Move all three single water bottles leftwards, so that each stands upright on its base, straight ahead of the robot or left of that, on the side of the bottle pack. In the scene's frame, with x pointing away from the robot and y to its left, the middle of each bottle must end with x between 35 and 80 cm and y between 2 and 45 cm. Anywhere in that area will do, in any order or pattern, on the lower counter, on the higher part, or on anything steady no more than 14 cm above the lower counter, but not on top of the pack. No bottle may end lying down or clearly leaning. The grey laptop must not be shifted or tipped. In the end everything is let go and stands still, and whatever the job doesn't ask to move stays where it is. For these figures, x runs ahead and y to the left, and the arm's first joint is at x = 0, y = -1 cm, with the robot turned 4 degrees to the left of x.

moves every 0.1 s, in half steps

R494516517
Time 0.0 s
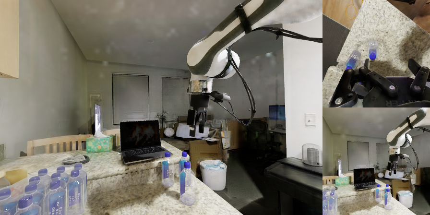C500 R536532385492599506439499421089e595448275

R486532532499500498500
R480548551497500495491
R474562566496500493491
R470566575494500492487
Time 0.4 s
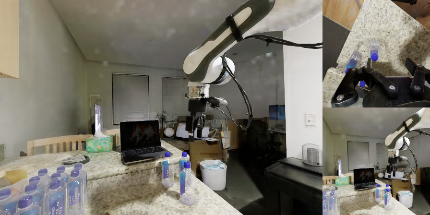C500 R536537388494600505439500421080e592447279

R465566578494498492494
R471546563495498495500
R472544559497498497495
R475538554497498497495
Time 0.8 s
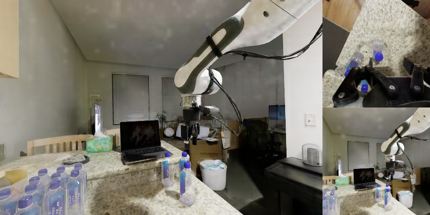C500 R532547396499600502439501421070e583446291

R476536548
R480526540
R482526533
R485522527
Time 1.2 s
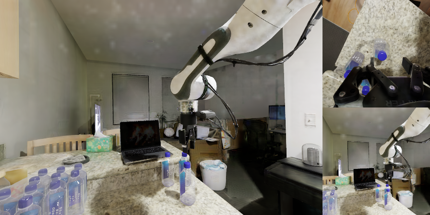C500 R531552400500600501439501421068e578446296

R486522523500498502500
R487520521
R487518521
R487518521
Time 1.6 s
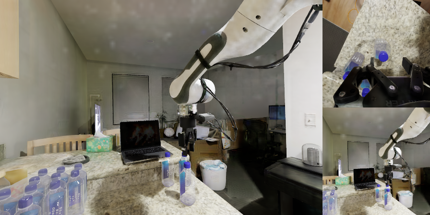C500 R531555401501600500439501421068e576446298

R487518521500498502500
R487516520
R488510518
R488504518
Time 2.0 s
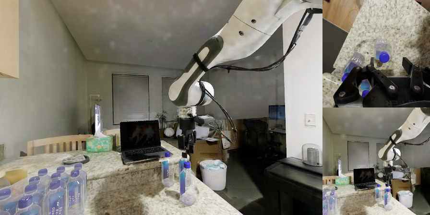C500 R531558401501600500439501421068e575447300

R488500516
R488498516
R488498516
R491500512
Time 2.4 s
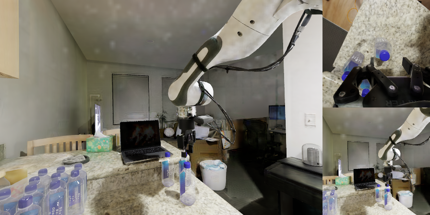C500 R530557402500600500439500421068e574447300

R494502509
R497502505
hold
hold
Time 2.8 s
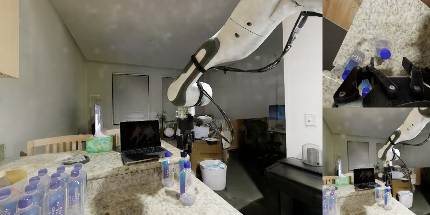C500 R529558403500600500439500420068e573447301

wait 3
R498524500
R496550501
R496574501
R499588498
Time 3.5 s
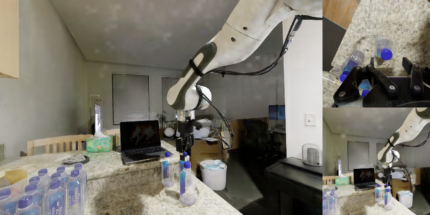C500 R528563404500600501439500421068e571448303

R499570496
R501554496
R501538496
R501524494
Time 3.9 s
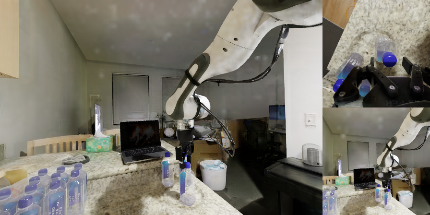C500 R528571405500600500439500421068e568449307

R502514492
R502508490500500500460
R502504490500500500460
R502504490500500500460
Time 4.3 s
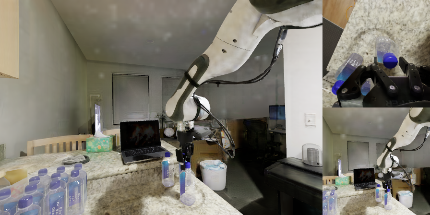C500 R528572405501600500439500421050e567449308

R502504492500500500460
R502502492500500500460
R501500494500500502466
R501498496500500500470
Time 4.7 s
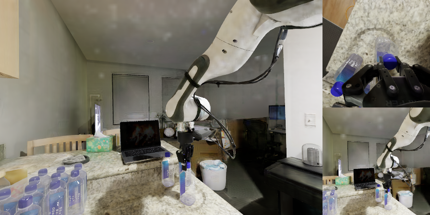C500 R528573404500600500439500420031e567449308

R501498496500500500470
R501498496500500500470
hold
hold
hold
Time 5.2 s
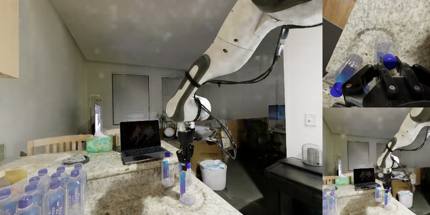C500 R528573404500600500439500421031e568449307

hold
R500486502
R500474502
R500452502
R502434500
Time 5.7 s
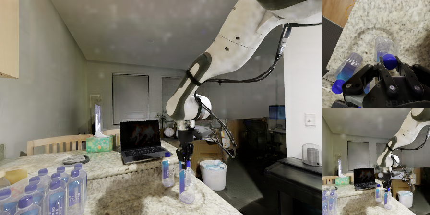C500 R528571404499600501439500420031e568448307

R504442499
R506456501
R508476502
R509488504497502493490
